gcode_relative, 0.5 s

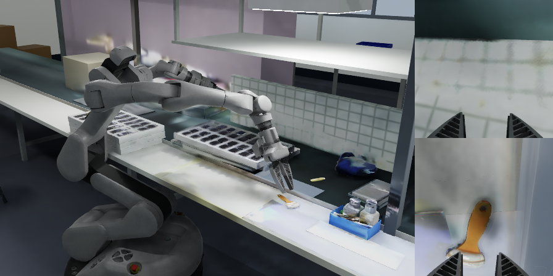R 746 -78 52, 44 -26 -86, 51 86 0, 34. L 298 560 228, 67 58 -46, -72 67 -20, 43. Camera 974 -1606 810, -32 88 -34, 94 34 0

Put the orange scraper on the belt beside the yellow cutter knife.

T1 G91 G1 X0.6 Y-0.5 Z0.3 A0.0 B0.0 C0.0 S34.9
T2 G91 G1 X0.0 Y0.0 Z0.0 A0.0 B0.0 C0.0 S43.2
